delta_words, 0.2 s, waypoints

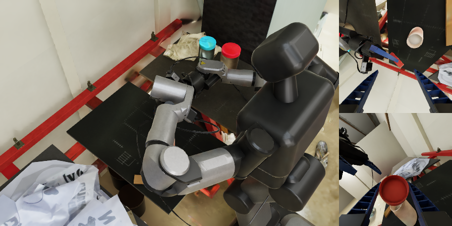R -31 1097 839, -66 -9 -75, -64 58 50, 75. L -20 1022 802, -10 87 48, -49 37 -79, 101. Camera 1295, 0 80 60, 100 0 0

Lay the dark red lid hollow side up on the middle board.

R down 32 away 12 tipaway 8 ccw 1 tipleft 2 close 40 L right 0 tipaway 0 open 1
